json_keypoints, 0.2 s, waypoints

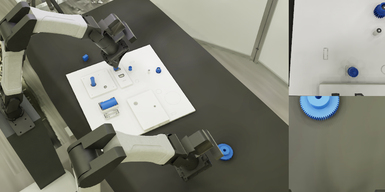R 333 -335 27, 45 -11 -89, -25 -97 0, 29. L 414 180 47, 46 -10 -88, -21 -98 0, 7. Camera -62 -598 1098, 37 45 -81, 78 -63 0
{"right": {"points": [279.5, -321.0, 133.4, 339.3, -311.2, 27.0, 327.4, -358.2, 27.1]}, "left": {"points": [358.9, 191.7, 153.0, 411.5, 166.6, 47.3, 417.2, 192.7, 47.3]}}

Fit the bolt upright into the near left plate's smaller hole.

{"right": {"points": [282.0, -321.4, 134.2, 342.5, -311.7, 28.3, 330.6, -358.5, 28.2]}, "left": {"points": [358.6, 191.8, 150.8, 412.2, 169.9, 45.3, 416.5, 189.4, 45.3]}}
